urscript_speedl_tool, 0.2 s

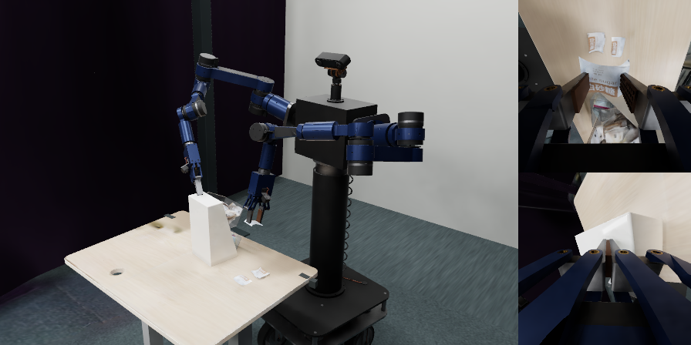R -226 658 1596, 25 76 -60, -29 65 71, 0. L -19 737 1504, -20 97 -16, -75 -26 -61, 40. Base. Camera 923, 0 34 94, 100 0 0

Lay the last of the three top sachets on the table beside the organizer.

speedl(in_tool([0.000, 0.000, 0.000, 0.00, 0.00, 0.00]), a=5) # right
rq_move(255) # right
speedl(in_tool([-0.014, -0.013, 0.230, 0.45, 0.01, 0.02]), a=5) # left
rq_move(133) # left
set_base([0.000, 0.000, 0.00])
